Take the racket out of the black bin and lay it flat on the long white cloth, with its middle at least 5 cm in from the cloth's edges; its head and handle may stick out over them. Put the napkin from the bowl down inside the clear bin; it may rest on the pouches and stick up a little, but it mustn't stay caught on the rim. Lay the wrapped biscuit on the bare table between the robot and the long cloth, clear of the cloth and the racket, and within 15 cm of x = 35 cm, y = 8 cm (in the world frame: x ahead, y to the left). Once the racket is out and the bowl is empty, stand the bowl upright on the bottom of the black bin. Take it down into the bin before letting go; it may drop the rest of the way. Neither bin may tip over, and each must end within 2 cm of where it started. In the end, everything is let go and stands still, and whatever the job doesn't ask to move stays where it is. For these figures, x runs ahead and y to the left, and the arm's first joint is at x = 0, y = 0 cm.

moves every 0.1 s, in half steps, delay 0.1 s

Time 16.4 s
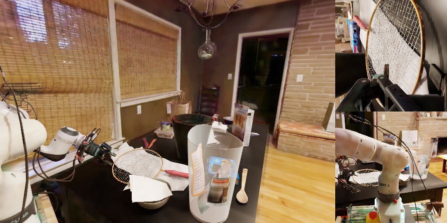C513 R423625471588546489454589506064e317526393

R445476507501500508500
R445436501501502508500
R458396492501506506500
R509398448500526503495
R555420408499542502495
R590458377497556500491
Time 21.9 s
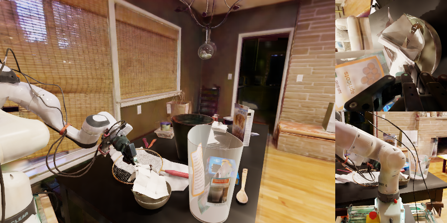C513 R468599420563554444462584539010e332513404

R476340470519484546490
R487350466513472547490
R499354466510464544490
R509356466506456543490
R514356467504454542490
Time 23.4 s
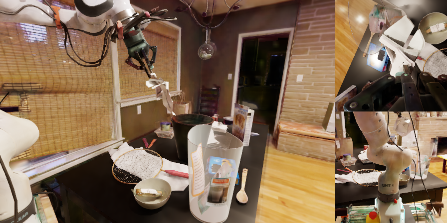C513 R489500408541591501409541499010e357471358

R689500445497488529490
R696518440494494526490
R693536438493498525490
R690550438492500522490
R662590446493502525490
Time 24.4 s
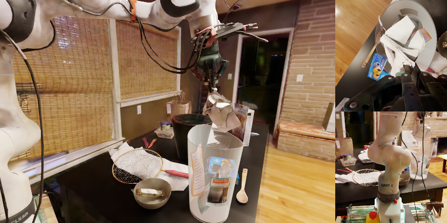C513 R540517393518598504402519492010e414471358

R504694488492500529490
R503700487490500528490
R500688487491500524490
R499676486492500519490
R496660486491500514490e538524513
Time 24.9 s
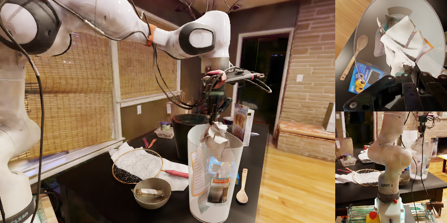C513 R542549393502600504400502492010e425476358

R491650485491500514490e535522513
R487646487490500512490
R485646493493500512490
R487614494494500511490
R486584491494500508490
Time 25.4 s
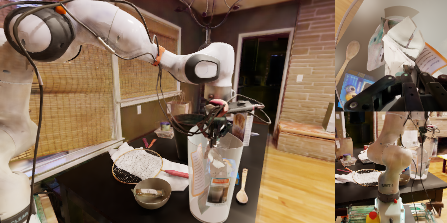C513 R543567392498600502400498492010e430479359

R486556491494500508490
R485542496493500505490
R484540497493500505490
R484540497493500505490
R485536496493500505490
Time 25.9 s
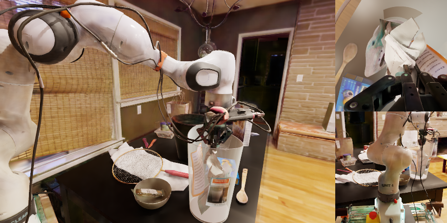C513 R543572392497600502400497492010e431480359

R491528495495500503490
R497518497
R503506500
hold
R503494500
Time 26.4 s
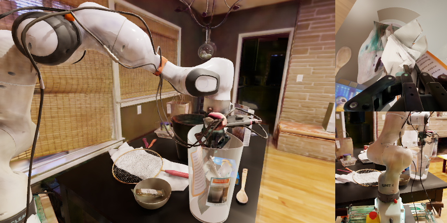C513 R541577391495600499401495491010e432481360

R502494501
R502494501
R502494501
R502494501
R502494501
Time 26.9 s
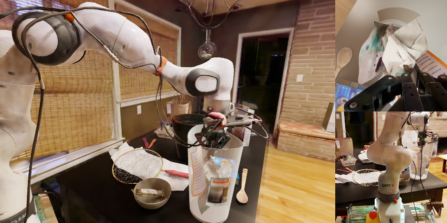C513 R541577391495600499400495492010e432481360

R500496500
hold
hold
hold
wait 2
R498498499502500501536
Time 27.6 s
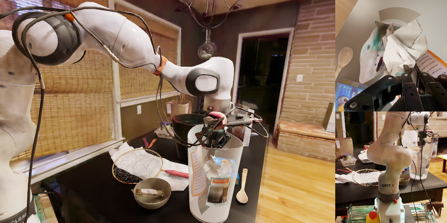C513 R542576391495600499400495492010e432481360

R498498499502500501536
R498496499502500501535
R497496500500500503526
R497496500500500503517
R496498499500500503508
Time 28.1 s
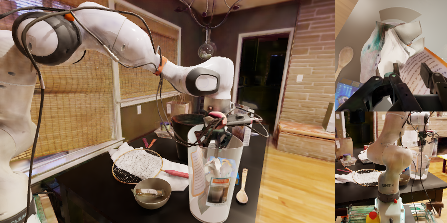C513 R542576391496600499400496492046e432481360

R496498499
hold
hold
hold
hold
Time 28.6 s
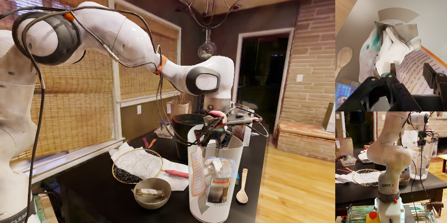C513 R541575391495600499400495492046e432481360

hold
hold
hold
R502446501
R502390501
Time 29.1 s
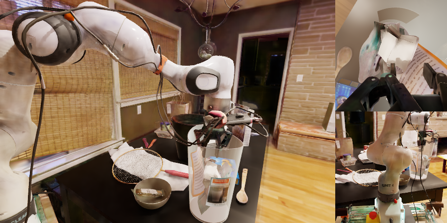C513 R541575391494600499400494492046e431480360

R502340501
R496312502
R460324517498518496500
R427350533495534493500
R389408551489554494500
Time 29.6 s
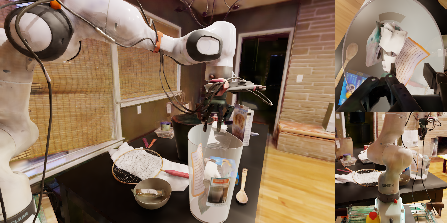C513 R540548391495600498400495496046e427478360

R361452560485566493500
R343490560482572493500
R333508550481576492500
R332516538478576489500
R335520531476576488500
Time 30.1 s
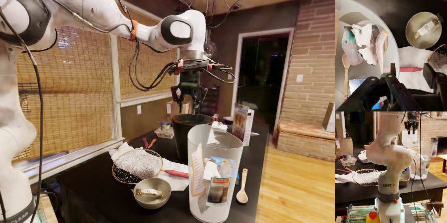C513 R517537406495600493407498537046e412471362

R349540524476574488500
R360558520475574490500
R387602509474570494506
R412638500473564499506
R449672490476554501508
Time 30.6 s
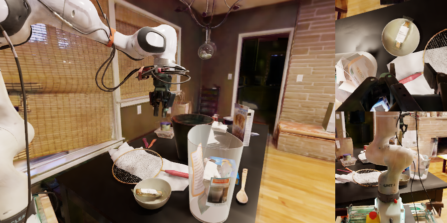C513 R489548415489597480436508577052e399467363

R481690485480544502500
R503700484483538505507
R510702488485534506505
R513686490488526506505
R515668491490520502500
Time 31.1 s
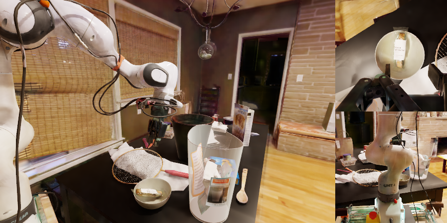C513 R485578413478594474455514588061e408470366

R515640491494512501500
R513616490497506497500
R512574492498502493500
R509542492498500493500
R506518492499500492500
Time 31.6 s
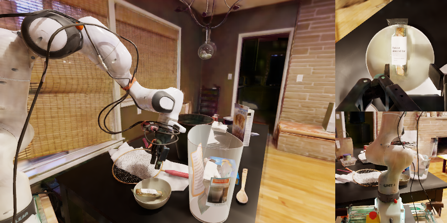C513 R487601413472592473461515591062e422476369

R505506494499500492500
R506506492499500492500
R505506491499500492500
R502504491499500494500
R496502492
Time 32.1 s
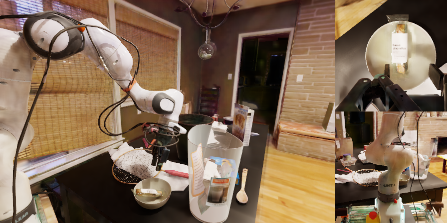C513 R488602413474593473461516591062e423477369

R495498493
R495496496
R497496497
hold
hold
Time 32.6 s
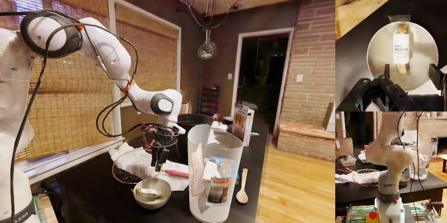C513 R487602412475593473461516591062e422476369

hold
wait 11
R490544490500496500500
R481584476500494500500
R472616464500492500500
R466630457499492502500
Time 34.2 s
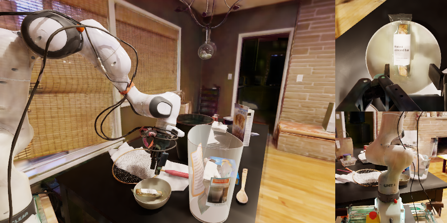C513 R486608411476593473460516590062e423477369

R471612463499494502500
R477588471
R487554481
R494532488
R499512494
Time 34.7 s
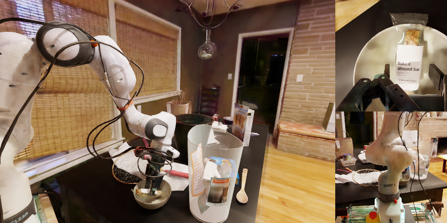C513 R481627405476593472457516589062e429481371

R501504496
R503500497500500497460
R501500496500500497460
R501500496498500499460
R499500494498500499460
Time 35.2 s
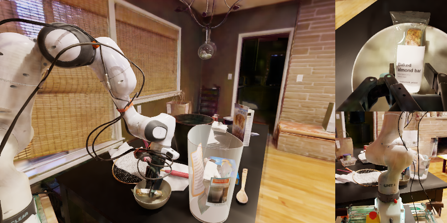C513 R481628404476593472457516589044e430481371

R500500497498500499460
R500500497498500499470
R498500499498500499475
R498500499498500499475
R498500499500500500475
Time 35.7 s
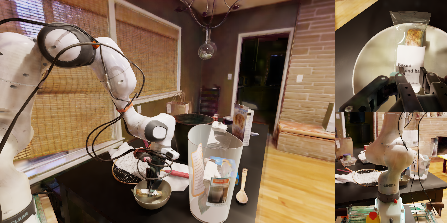C513 R481628404477593471457516589025e430481371

hold
R493454502501502498490
R487410507
R457392514504518493490
R423386522507534488490
R393414524511548483490
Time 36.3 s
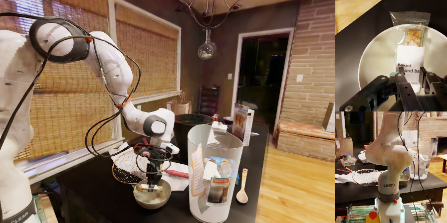C513 R481621406479594473461517590025e424478370

R376444520514554480490
R374468519515556476490
R376482515515558476490
R381488514516560474490
R385488515516560474490
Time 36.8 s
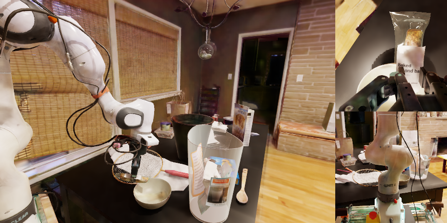C513 R462614411485598487495513599025e404469366

R386500516514558473490
R386510516514556473490
R399548513511544478490
R412582510507532485490
R441594506505520494490
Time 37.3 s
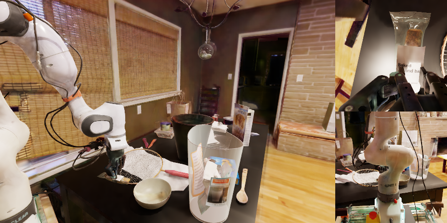C513 R442619415498600498529503596025e389466364

R462596508503510500490
R484586513503506505490
R496576515504506508490e640540537
R505554517504506508490
R509534520502504507490
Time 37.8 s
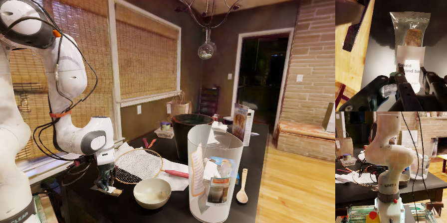C513 R434633413502600499533500594025e404469369

R512518523
R514508521
R512504517
R511502514
R510502510
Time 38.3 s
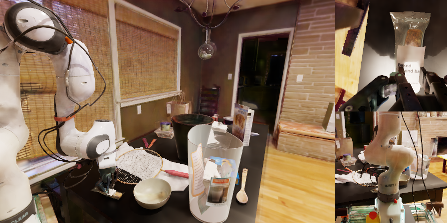C513 R434636415500600500535500594025e410472371

R508502506
R504504501
R503502497
R499502494
R499500494
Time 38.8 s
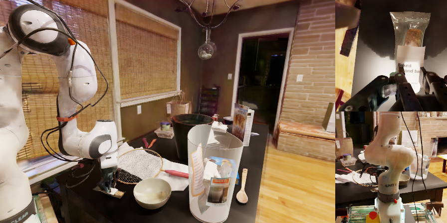C513 R435636416499600501535499594025e412472371

R501498496
R501498496
R501498496
hold
hold
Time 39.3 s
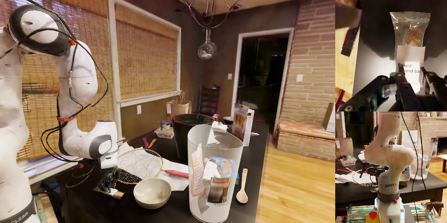C513 R435636416499600500535500594025e412472371

hold
hold
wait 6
R502496501501500498529
R500496500501500498529
R500496500500500500529
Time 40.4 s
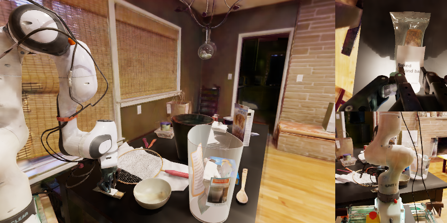C513 R436636416499600500534500594029e411472371

R498498499500502500521
R497498497500502500512
R496500499
R496500499
hold
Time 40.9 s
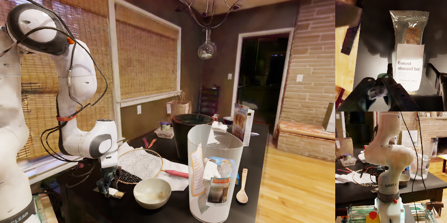C513 R436636416500600500534500594054e411472371

hold
hold
hold
R500444503
R500390503500498500500
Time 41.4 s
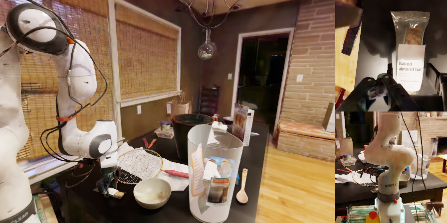C513 R435635416499600500536500593054e406471370

R523364503494474498500e288456446
R544348500487452494500e287462442
R560362502484432492500e336474454
R575392509482424490500
R580436513479424494500
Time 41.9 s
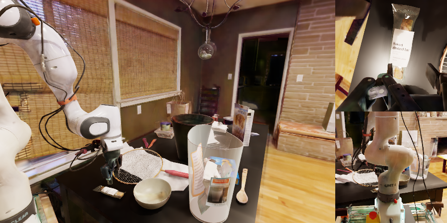C513 R440618417501600494518506598054e389466366

R583472516478422498500
R586490521477422502500
R587498530477422502500
R586502534476422504495
R585504538478422505495
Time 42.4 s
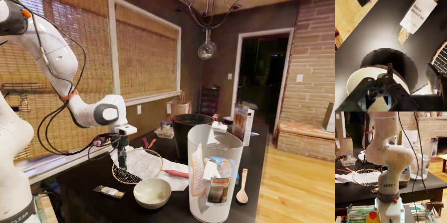C513 R455610418515597482469522592053e388466365

R586504540478422505495
R589504539478422505500
R567508532483444505500
R544512525491466505500
R526514519495482506500
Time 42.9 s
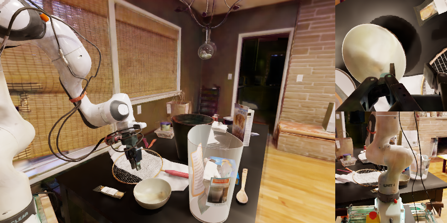C513 R466608421523595477439532572048e396467367

R519512515498488506500
R518510512499490504500
R518510512499492504500
R515510510499494504500
R511510509
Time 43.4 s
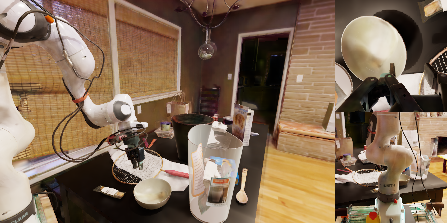C513 R468609423523595477434532568048e400468368

R506506505
R502504501
hold
R500496497
R500496497
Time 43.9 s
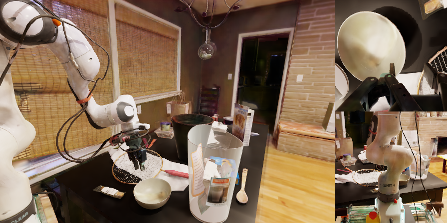C513 R469610424521595477433531567048e403469368

R500496497
R500496497
R500496497
R500496497
R500496497
R500496497
R498496499
R497496497
R497498497
R495500496
R494500498
R494502498
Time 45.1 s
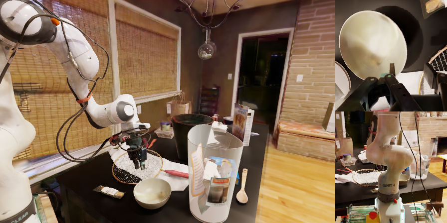C513 R469610424522595477433532567048e402469368

R496500499
hold
hold
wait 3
R452508530507512504500
R407516561514524509500
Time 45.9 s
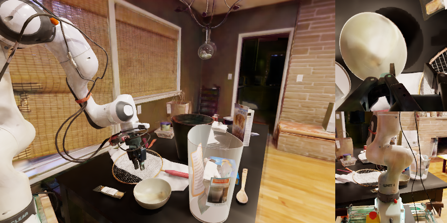C513 R468610424522595477434532568048e401469369

R364522588520532511500
R345524601521536512500
R340526604524538512500
R344526603525540513500
R346530604527540514500
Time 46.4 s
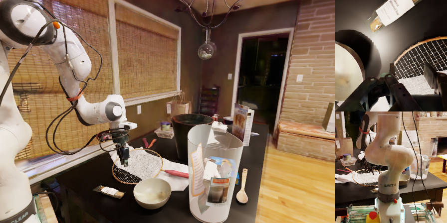C513 R444613438513598483446521582048e399469371

R347532605526540516500
R354542603526538516500
R360552602525538517500
R404576577520530516500
R446598554514520514500
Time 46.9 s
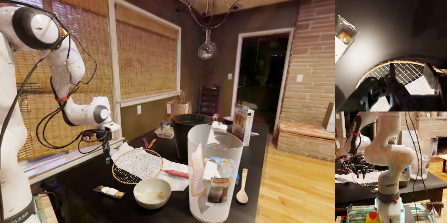C513 R418618454506600495465507593048e399470376

R488604534508512512500
R507604526506508512500
R519584524504506511500
R527562524505504509500e559544545
R534538522505502507500e541532528
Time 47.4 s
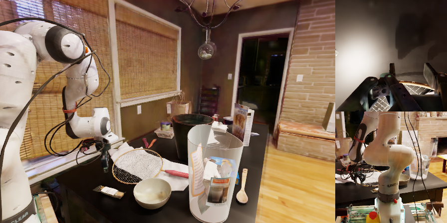C513 R417633455502600497471503596048e411477385

R538522520506500505500
R540512517506498502500
R543510514505498504500
R545510511505498504500
R548510508505498504500
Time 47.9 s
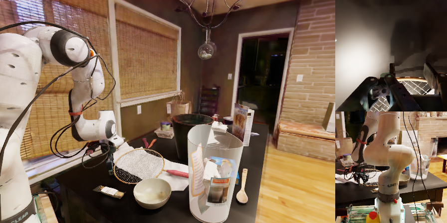C513 R424634455502600498472503596048e415479386

R549512506505498504500
R549512506505498507500
R535512511505498507500
R521514512505498507500
R507514516505498507500
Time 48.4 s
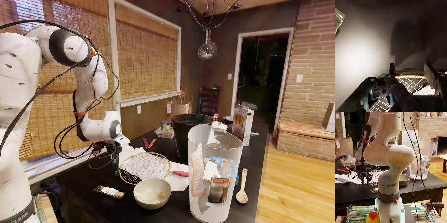C513 R432634453503600498472503596048e417479384

R499514520505498507500
R499514520503498505500
R499512520503498505500
R499512517503498505500
R497510513503500505500
